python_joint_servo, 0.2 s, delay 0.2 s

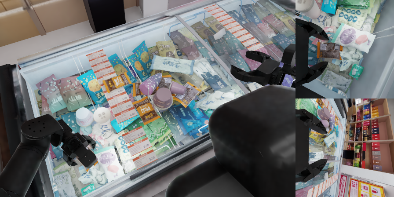R joints 23 -8 -46 -161 -25 63 38, 373 -329 171, 93 26 -26, 27 -96 0, 94. L joints -72 63 -93 -85 -29 -41 -59, 391 338 -123, -4 -1 -100, -36 93 1, 82. Camera 55 204 757, 46 -23 -86, -45 -89 0
right.servo_j([0.394, -0.143, -0.808, -2.806, -0.444, 1.095, 0.660])
right.gripper.move(0.094)
left.servo_j([-1.249, 1.093, -1.629, -1.480, -0.512, -0.709, -1.031])
left.gripper.move(0.082)

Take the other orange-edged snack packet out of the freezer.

left.servo_j([-1.235, 1.076, -1.635, -1.459, -0.531, -0.704, -1.008])
left.gripper.move(0.083)
